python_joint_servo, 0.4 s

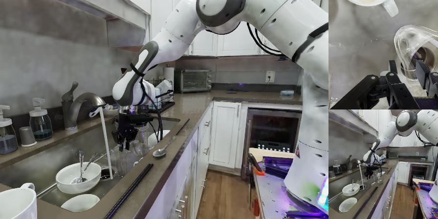R joints -7 45 -1 -98 15 146 0, 679 -81 -78, 8 12 -99, 33 94 14, 32. Camera 239 534 278, 35 -91 -23, -93 -36 0
arm.servo_j([-0.124, 0.783, -0.024, -1.706, 0.254, 2.555, 0.008])
arm.gripper.move(0.032)

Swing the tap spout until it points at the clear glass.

arm.servo_j([-0.108, 0.470, -0.035, -1.940, 0.210, 2.556, 0.002])
